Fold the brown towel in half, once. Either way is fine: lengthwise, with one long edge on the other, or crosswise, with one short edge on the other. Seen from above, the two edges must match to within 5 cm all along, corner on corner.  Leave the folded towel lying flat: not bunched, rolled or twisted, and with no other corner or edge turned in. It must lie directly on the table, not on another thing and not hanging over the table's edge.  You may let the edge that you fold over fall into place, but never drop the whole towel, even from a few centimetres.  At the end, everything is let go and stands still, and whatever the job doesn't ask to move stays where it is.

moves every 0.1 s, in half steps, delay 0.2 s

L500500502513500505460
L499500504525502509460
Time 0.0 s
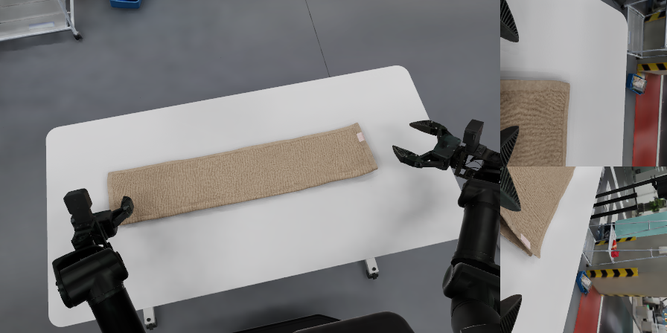C568 R601751380426534558564510576096e612705268 L399768336485568572597496524096e452719220

L504514493525500507460
L502514492525500507468e510508445
L503514495527500508484e499504449
L498518489524502511493
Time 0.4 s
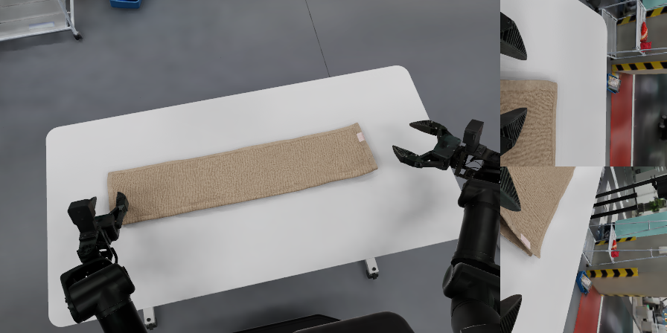C568 R601751380426534558564510576096e612705268 L398765338482552583597498522057e456721214

L504518491511502504500
L504516493
hold
hold
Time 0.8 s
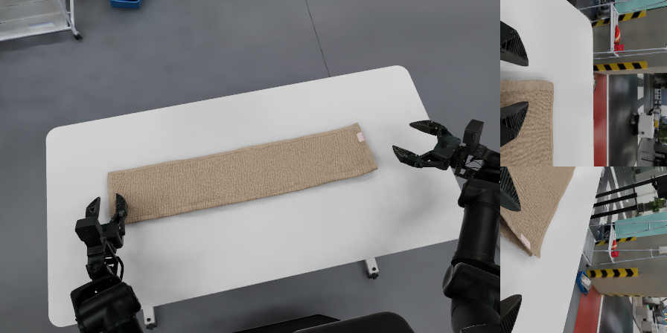C568 R601751380426534558564510576096e612705268 L398767337480539590598500521046e456721207

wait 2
L501506496
L501510494
L502514492
L504518493e477494483
L503518495500500500500e471492482
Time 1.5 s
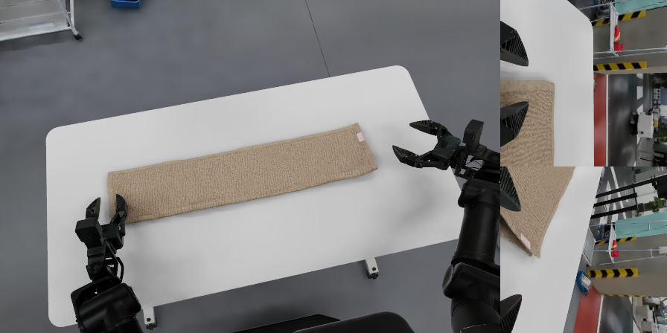C568 R601751380426534558564510576096e612705268 L398768337480539590598500521046e456721207

L502520492
L503520495
L503520497
L503520497
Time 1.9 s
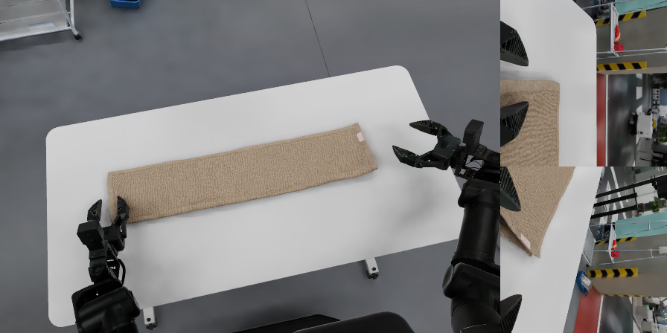C568 R601751380426534558564510576096e612705268 L398770336480538590598500522046e453721205

L500500500500500500500
L500500500
hold
hold
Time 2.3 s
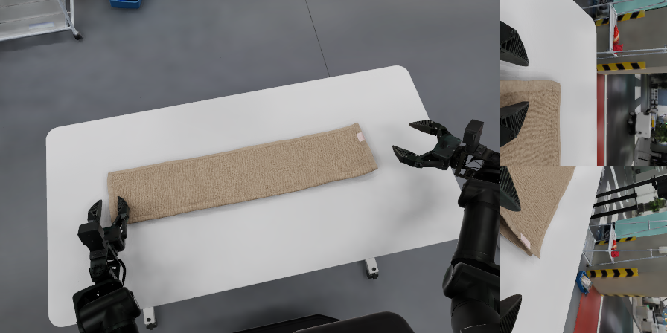C568 R601751380426534558564510576096e612705268 L398771336480538590598500522046e453720206

hold
L500502498500500500460
L500502498500500500460
L500504498500500500464
L500504498500500500482
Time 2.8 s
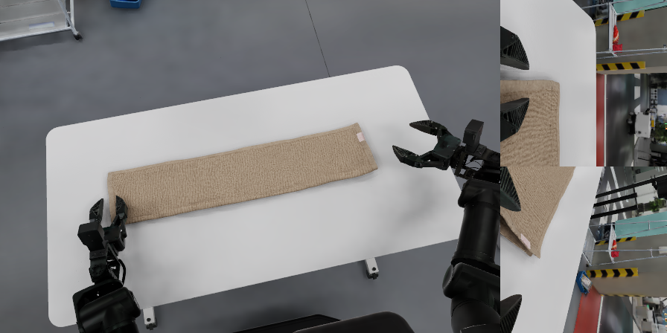C568 R601751380426534558564510576096e612705268 L398771337480537591598500521028e453720206

L502504498498500500491
L502502500498500500491
L502502500500500500491
L496454501
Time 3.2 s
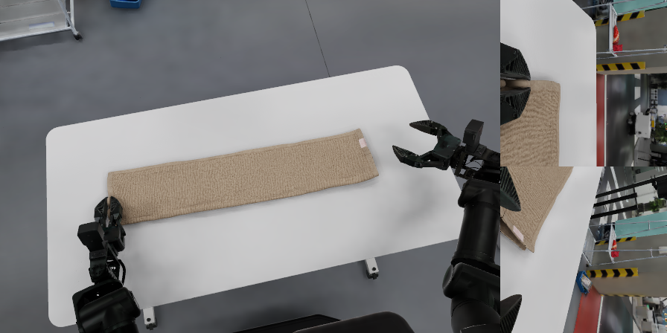C568 R601751380426534558564510576096e612705268 L398771336480538590598500522010e453720205

L491406502504500501491
L482368508507500504491
L480366506507500504491e463486480
L480364506507502504491e460484487
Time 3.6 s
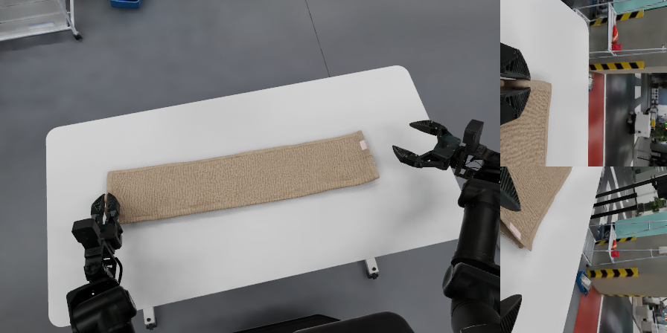C568 R601751380426534558564510576096e612705268 L398761336480538590598499521010e452720203

L481368504507502506491
L484366509507500504491
L483360511509500504491
L481356510509500504491
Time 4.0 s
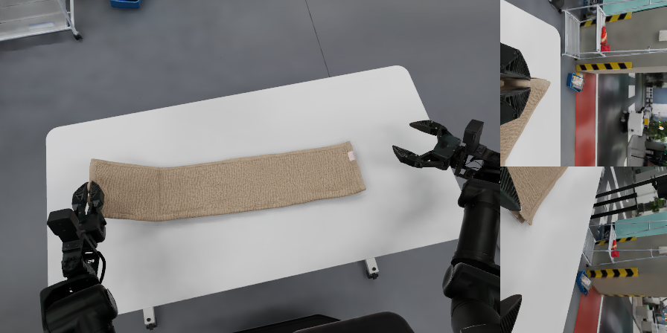C568 R601751380426534558564510576096e612705268 L396738337481536591598499521010e445718202

L480358508509500504491
L480356508509500504491
L480358508509500504491
L482356508509500506491
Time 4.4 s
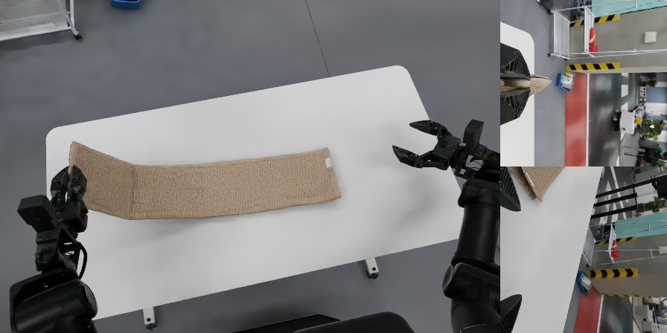C568 R601751380426534558564510576096e612705268 L393714338481533593598499520010e439715207

L482356508509500504491
L482354506509500504491
L480354506509500504491
L487402503507500504491
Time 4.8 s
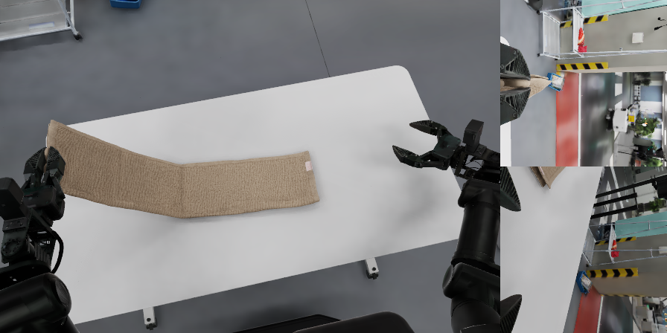C568 R601751380426534558564510576096e612705268 L391690339482530594598499519010e432709217

L492452500505498503491
L500488500
L502490500
L502490500
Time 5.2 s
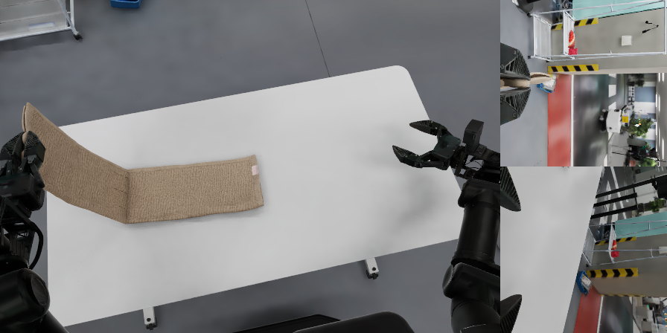C568 R601751380426534558564510576096e612705268 L388676340481527594598500520010e427703224

L502490500
L500492500
L500494500
L500496500
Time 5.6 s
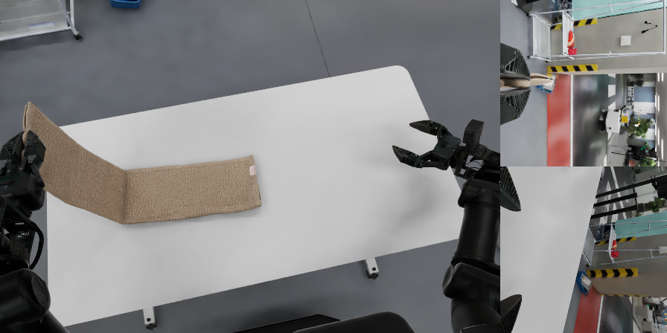C568 R601751380426534558564510576096e612705268 L389675340481527594598500520010e427703224

hold
hold
hold
hold
